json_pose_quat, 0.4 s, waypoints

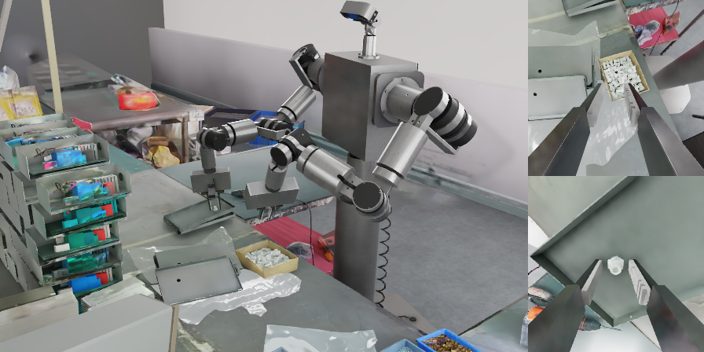R 439 -327 70, -12 -5 -99, 95 -31 -9, 29. L 406 143 226, -5 -55 -83, -100 6 3, 22. Camera 951 1612 924, -32 -88 -34, -94 35 0
{"right": {"position": [0.439, -0.327, 0.070], "rotation": [0.013, -0.807, -0.587, 0.062], "gripper": 0.029}, "left": {"position": [0.406, 0.143, 0.226], "rotation": [0.219, 0.660, -0.692, 0.191], "gripper": 0.022}}

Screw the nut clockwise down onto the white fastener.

{"right": {"position": [0.443, -0.326, 0.120], "rotation": [0.013, -0.808, -0.586, 0.062]}}
